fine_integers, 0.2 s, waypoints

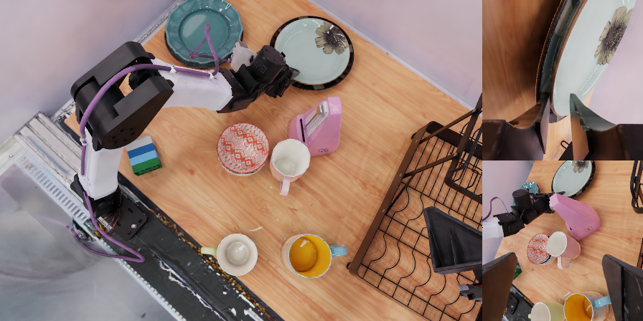R 323 -187 358, 73 62 -30, 38 -72 -58, 86. L 530 175 39, 79 7 -60, 60 5 80, 20. Camera 132 2 763, 19 17 -97, 65 -76 0
32299,-18747,35797,-20643,-598,-11836,8580,53033,17524,3906,16093,17473,8693,2021

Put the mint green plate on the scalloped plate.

32287,-18725,35823,-20635,-612,-11843,8580,52924,17443,3641,16220,17460,8565,2002
